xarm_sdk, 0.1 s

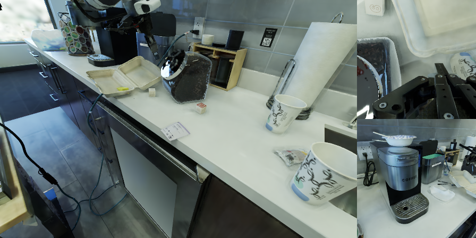R 683 -130 149, 38 -13 -92, 47 88 7, 0. Camera 208 -676 302, 64 52 -57, 66 -74 7
arm.set_servo_cartesian([682.6, -130.1, 149.3, 175.6, 23.2, 150.1])
arm.set_gripper_position(3)

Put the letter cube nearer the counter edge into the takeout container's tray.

arm.set_servo_cartesian([607.6, -167.7, 99.5, 178.7, 23.9, 144.4])
arm.set_gripper_position(1)
